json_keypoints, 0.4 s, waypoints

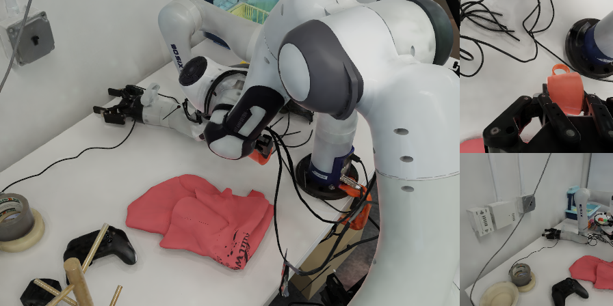R 565 -230 108, -6 -48 -87, -96 -21 19, 39. Camera -79 414 974, 55 -47 -69, -65 -76 0
{"arm": {"points": [573.1, -172.2, 212.5, 593.9, -223.8, 102.1, 536.9, -236.4, 113.2]}}

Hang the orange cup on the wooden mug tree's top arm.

{"arm": {"points": [575.9, -119.5, 254.6, 549.3, -181.0, 154.5, 530.4, -175.5, 158.1]}}
